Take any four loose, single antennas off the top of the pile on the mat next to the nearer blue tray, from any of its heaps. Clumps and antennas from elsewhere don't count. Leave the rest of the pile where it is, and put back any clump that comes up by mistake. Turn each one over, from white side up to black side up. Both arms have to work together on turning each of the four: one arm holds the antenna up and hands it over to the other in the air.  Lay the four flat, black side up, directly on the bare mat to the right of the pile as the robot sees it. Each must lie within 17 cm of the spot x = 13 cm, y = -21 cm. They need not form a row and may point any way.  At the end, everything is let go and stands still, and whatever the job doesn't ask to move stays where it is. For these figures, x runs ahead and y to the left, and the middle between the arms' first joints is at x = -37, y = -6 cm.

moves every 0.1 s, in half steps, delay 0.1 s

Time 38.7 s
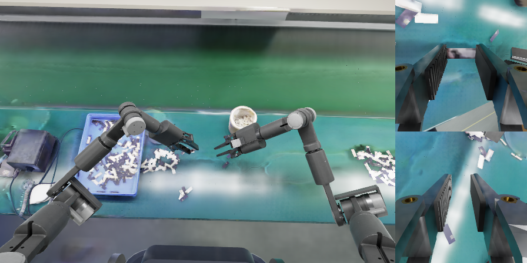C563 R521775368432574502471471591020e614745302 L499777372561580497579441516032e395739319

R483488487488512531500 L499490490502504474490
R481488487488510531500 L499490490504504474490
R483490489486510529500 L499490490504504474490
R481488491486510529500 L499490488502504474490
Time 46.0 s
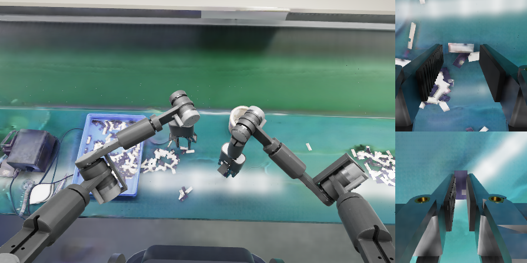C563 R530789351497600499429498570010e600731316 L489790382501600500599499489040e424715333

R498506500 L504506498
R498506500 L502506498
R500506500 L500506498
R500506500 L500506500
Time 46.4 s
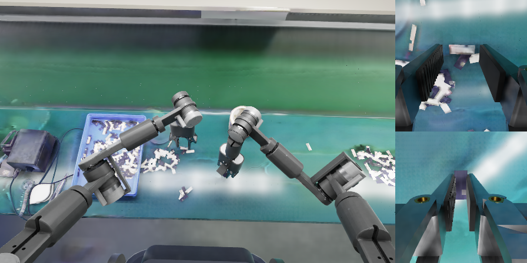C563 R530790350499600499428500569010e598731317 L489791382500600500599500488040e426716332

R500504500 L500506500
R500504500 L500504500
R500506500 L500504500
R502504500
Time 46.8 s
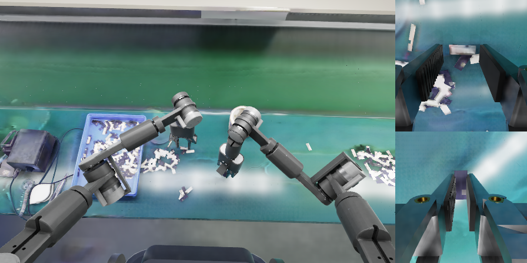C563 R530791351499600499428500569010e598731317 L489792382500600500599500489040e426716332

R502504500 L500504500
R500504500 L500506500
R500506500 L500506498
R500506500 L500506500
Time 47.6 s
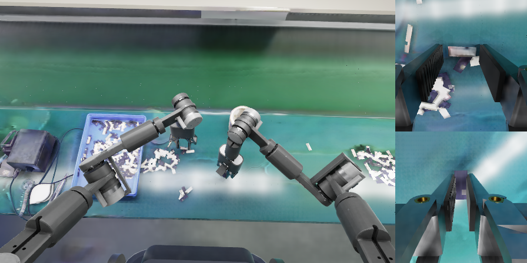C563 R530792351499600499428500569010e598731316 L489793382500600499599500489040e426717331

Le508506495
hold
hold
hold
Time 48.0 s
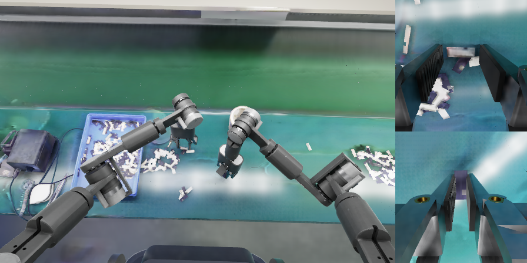C563 R530792351499600499428500569010e598731316 L489793382500600500599500488040e427717331

hold
R500506500 L498506500500504502500
R500510500 L500512498500506502500
R502510498 L500512498
R500510500 L500512500
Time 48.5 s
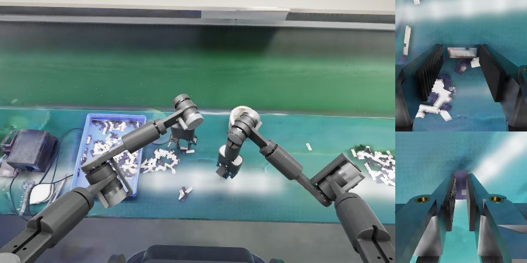C563 R529793351499600499428500569010e598732316 L489795382500600500599500486040e427718331

R500508500 L500508500500500500496
R500504500 L500506498
R500502500500500500514 L500502500500500500461
R500502500500500500505 L500502500500500500463
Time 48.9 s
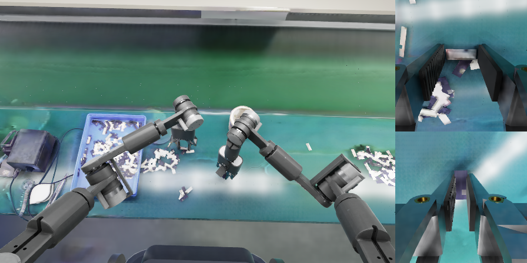C563 R529795351499600499428500569010e599732315 L489796382500600500599500486034e427718330

R502500500500500500511 L498502500500500500469
R500500500500500500506 L498500500500502500469
R500500500500500500505 L500500500500500500469
R500498500
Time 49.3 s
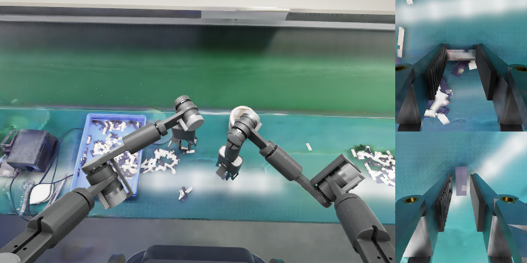C563 R529795351499600499428500569019e599732315 L490796382500600500599500485032e428718330

R500492500 L500494500
R500486500 L498488500
R500480500 L500480500
R500476500 L502476500
R498474500 L502472502
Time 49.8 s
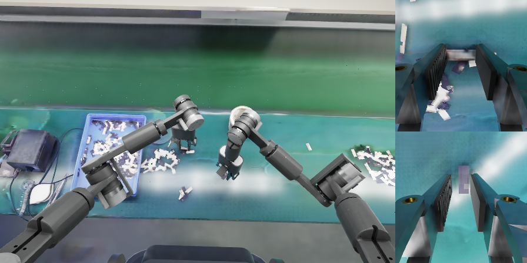C563 R530793350500600499428500569020e599732316 L489794381500600499599500486032e427718331

R498472502 L500472502
R500482502 L500482502
R500494502 L500494502
hold
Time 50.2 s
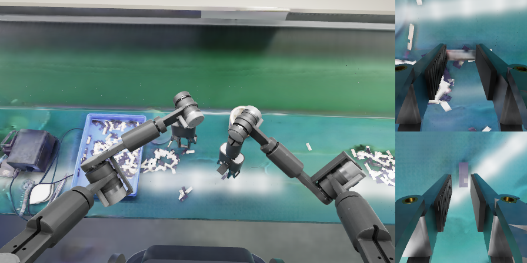C563 R530789351500600499428500569020e599730317 L489790381500600500599500486032e427716331

hold
R490492503501508514500 L504490498499500488490
R482484505500514528500 L506480496500500476490
R487482509499518532500 L502480494500498472490
R489484511499518532500 L499484490498496472490
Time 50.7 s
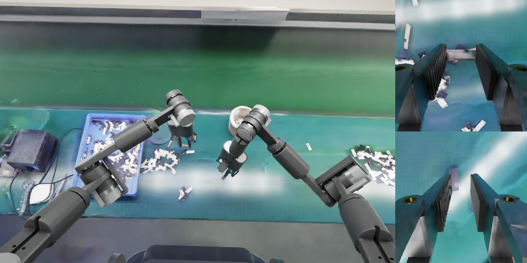C563 R527786351490599500431493572020e602732315 L491787381508600500599492485032e422719331

R489486513497518532500 L503484488498496472490
R491486513494518531500 L503484488498496470490e433532487
R491486513494518531500 L503486486498498470490e433530485
R489486513495516533500 L497488488498498474490
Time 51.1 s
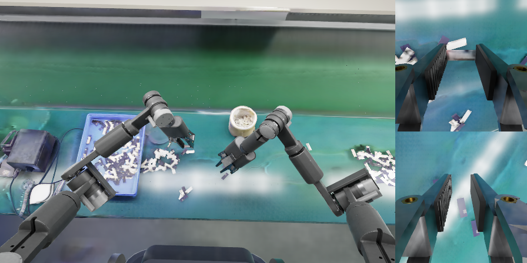C563 R523781355463593501447478582020e611739309 L493782378532595498594468488032e409728328

R489486513493516533500 L503486486498496472490
R489486515491516533500 L505486486498496472490
R489486515491516533500 L505488484498498472490
R489488513488516531500 L505486484498498472490
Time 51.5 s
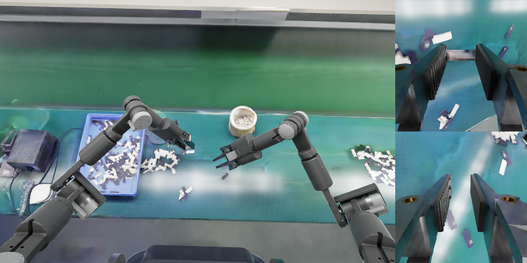C563 R520777358442581502463471588020e615745301 L495779375551586498585449490032e399736323

R489488511488514531500 L505488484496498472490
R487486513489512533500 L507488483496498470490
R487486513487512533500 L507486483498496470490
R487486513487512533500 L505488484498496472490
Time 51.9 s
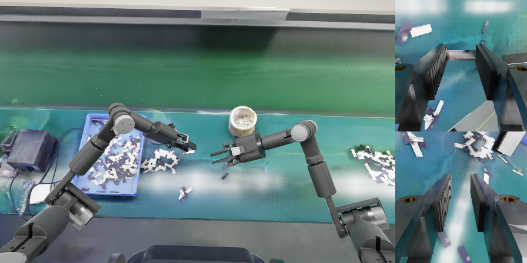C563 R517773361424565503478471593020e616751294 L497775372569573497572431492032e393744315

R485486511487510533500 L505488484496498472490
R485486509484510531500 L507486485496498472490
R483484509482510532500 L507486485496498472490
R481484508485508533500 L507486483496498472490
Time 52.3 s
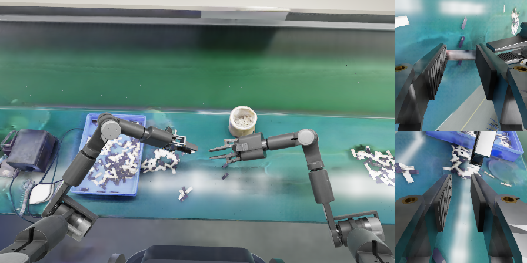C563 R514770363411546503492477597020e613756288 L499771369582557497556418494032e390751306

R480484506485506533500 L507484485496498472490
R478484502483506534500 L509482485496498470490
R476482500483506534500 L509480491496498470490
R476484500483504534500 L507482493494498472490
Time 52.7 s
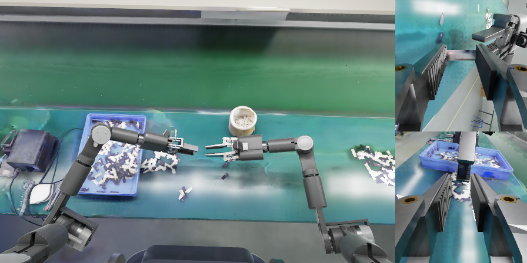C563 R510765365403523503500487599020e606760284 L500767366592538496538407496032e390756298

R478484500483502534500 L506480498494498472490
R478482500483502534500 L506478500496500472490
R486490499490500521500 L504488500497500484490
R494498500496500506500
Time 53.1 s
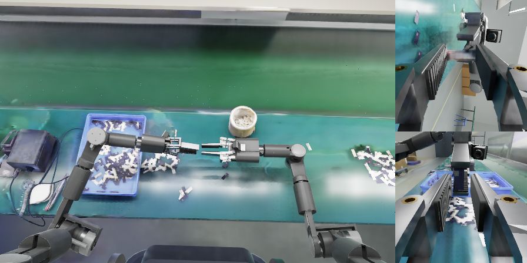C563 R506762365400501504504499600020e599762281 L502762365598519496519402499032e392759293

hold
hold
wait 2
R488500501
R476500500
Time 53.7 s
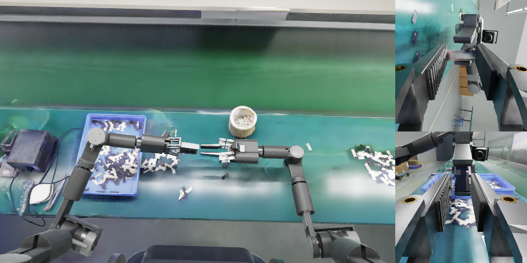C563 R505762365400500504504500600020e597762281 L502762365598518496518402499032e393759293

R478498500
R480500500
R478500500
R484498499500500500480
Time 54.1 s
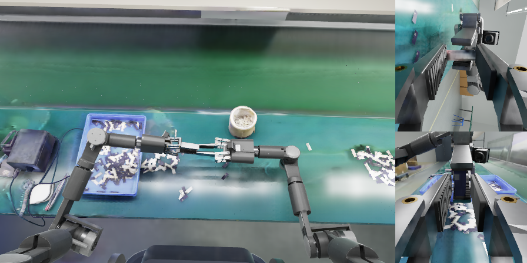C563 R501762365400499504504500600020e595762281 L502762365598518496518402499032e393759293

R494498500500500500480
R498500500500500500490
R500500500500500500491
R500500500500500500491
R498500500500500500491
hold
R500500500
L500500500500500500514
L500498500500500500510
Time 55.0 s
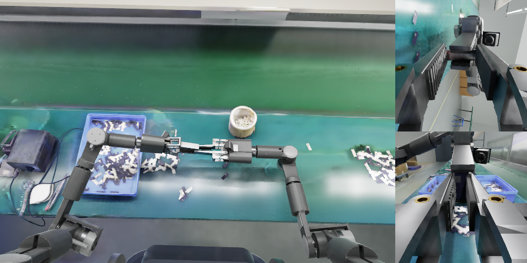C563 R500762365400499504504501600010e594762281 L502762366598518496518402499032e393760293

R504500500 L490498501500500500510
R508500499 L482496501
R516504501507498485491 L476498502
R524508502514498471491 L474500502
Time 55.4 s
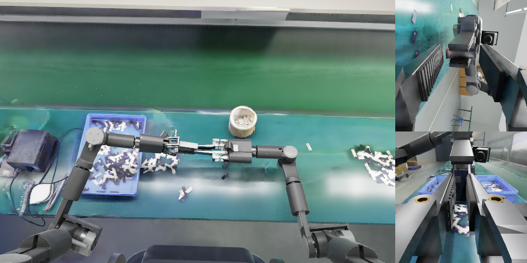C563 R500762365400501504504500600010e595762281 L500761365598518496518402500040e392759293

R528508504517498466491 L476500502
R528512504517498466491 L476500502
R527512506517496466491 L486500501
R525514508517494466491 L494502500
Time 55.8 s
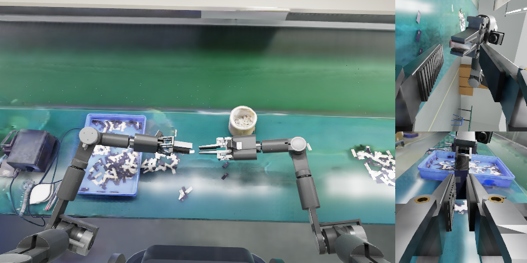C563 R505764365403524503500488599010e603760285 L496761366598518496518402500040e389759293

R523514508517494466491
R523514508515494467491
R523516508515492467491
R521514510515490467491
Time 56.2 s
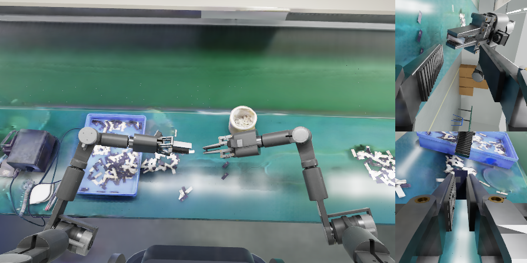C563 R509768366412547503492478597010e609755291 L495761366598518496518402500040e389759292

R519514511513490467491
R519514511513490467491
R519516509514488469491
R517516509514488469491
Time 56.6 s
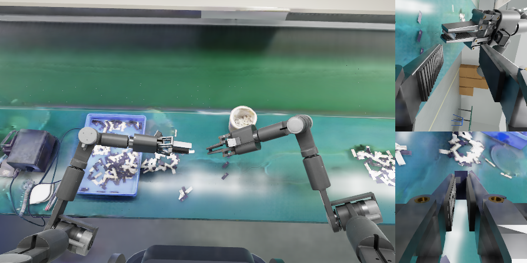C563 R513773368425566502478472594010e612748300 L495761366598518496518402500040e389759292

R517516511511486467491
R517516511511486467491
R513516511509486467491
R513516509507484467491
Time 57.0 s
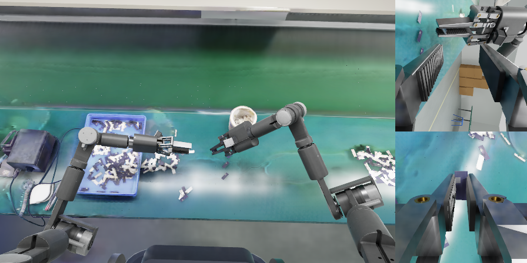C563 R518777369443582502462472588010e610740308 L495761366598518496518402500040e389759292

R511516509507484467491
R509518509507484467491e461464533
R509518507506484469491
R506518505506484469491
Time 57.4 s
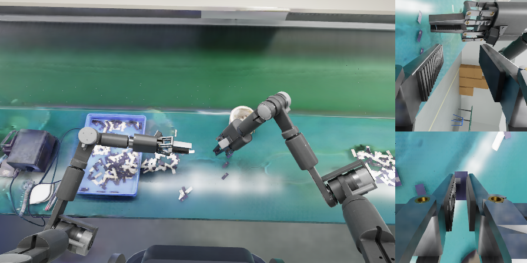C563 R521782371465594501446479582010e603731316 L495761366598518496518402500040e389759292

R507518507503482468491
R504518506501482468491
R500520504501482468491
R498522502501482468491
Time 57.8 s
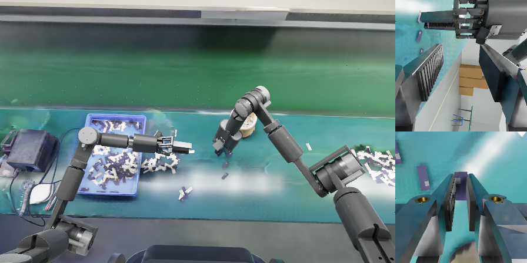C563 R523788372488599500433492574010e593724321 L495761366598518496518402500040e389759292

R494520500501490482491
R492518499
R500520500
R502518500
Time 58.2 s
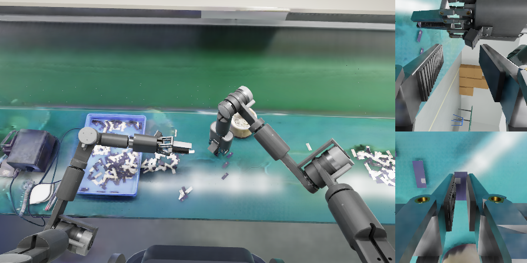C563 R522791373499600500428499569010e585720323 L495761366598518496518402500040e389759292

R502516500
R500514498
R500510498
R500508500
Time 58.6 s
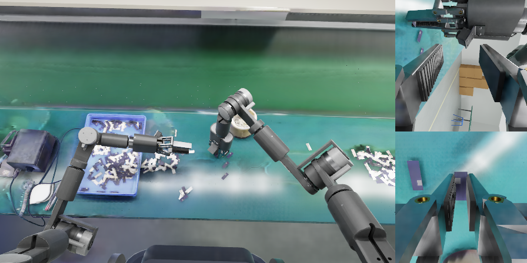C563 R523794373499600500428499569010e585721322 L495761366598518496518402500040e389759292

R502504500500500500514
R502502500500500500505
R500502500500500500511
R500500500500500500506
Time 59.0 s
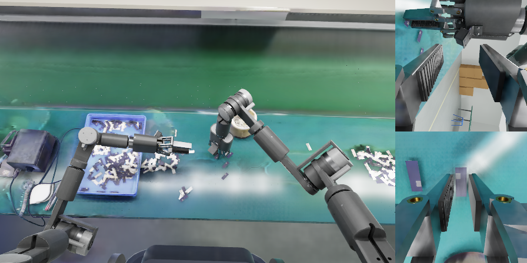C563 R523795373499600500428499569016e586721322 L495761366598518496518402500040e389759292

R500500500500500500505
R500498500
R500492500 L498494500
R502488500 L494488500
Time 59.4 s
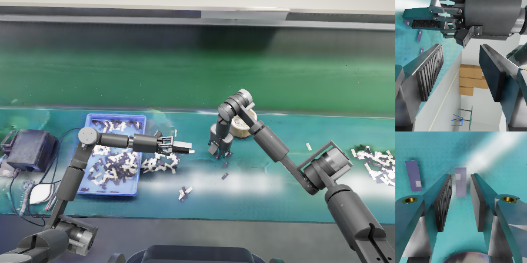C563 R523795373499600500428499569020e586721322 L495761366598518496518402500040e389759292

R500480500 L490484501
R500476500 L488480501
R500474502 L486478501
R500474502 L486478503
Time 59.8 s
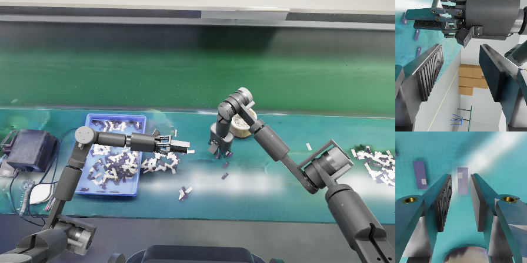C563 R523791372500600500428500569020e586720323 L493758365598518496518402500040e387759293

R498472502e503480510 L486478503
R498472502e503478512 L486476501
R502482504 L492486501
R502494502 L498496500
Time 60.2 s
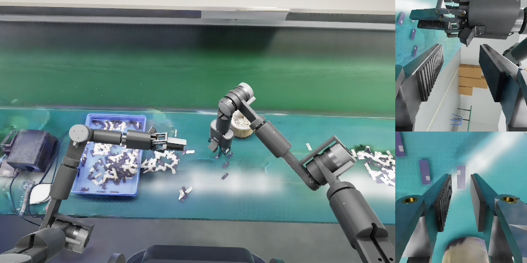C563 R522786372499600500428499569020e586717324 L491754366598518496518402500040e386758293

hold
hold
hold
hold
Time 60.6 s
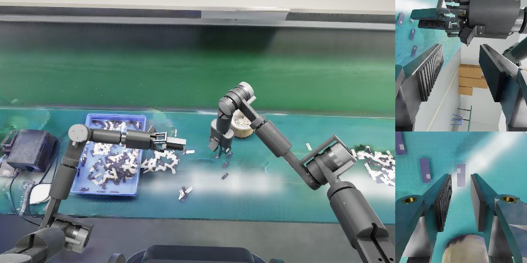C563 R523786372499600500428499569020e586717324 L490753366598518496518402500040e385758293

hold
hold
hold
hold
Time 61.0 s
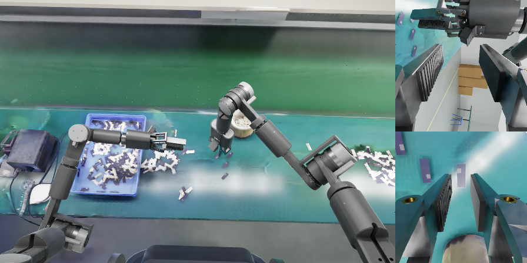C563 R523786372499600500428499569020e586717324 L490753366598518496518402500040e385758293

hold
hold
hold
hold
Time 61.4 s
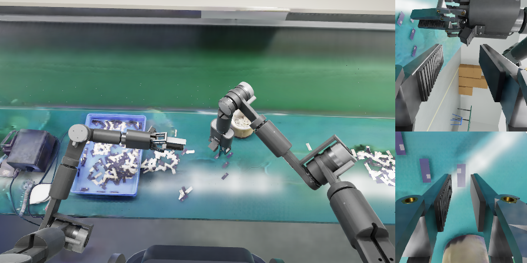C563 R523786372499600500428499569020e586717324 L490753366598518496518402500040e385758293

done
